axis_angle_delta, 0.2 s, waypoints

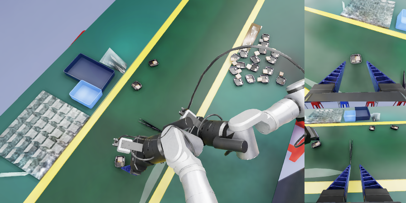R 457 -17 50, 79 0 -62, 0 -100 0, 31. L 569 181 49, 64 30 -71, 42 -91 -1, 69. Camera 343 367 925, 25 -44 -86, -87 -50 0

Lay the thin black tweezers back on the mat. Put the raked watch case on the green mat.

right position: 0.1 0.8 -0.3; rotation: 0.09 -0.84 0.53 0.2; gripper: 3.0
left position: 0.1 0.0 0.1; rotation: 0.55 -0.74 0.39 0.1; gripper: 7.0
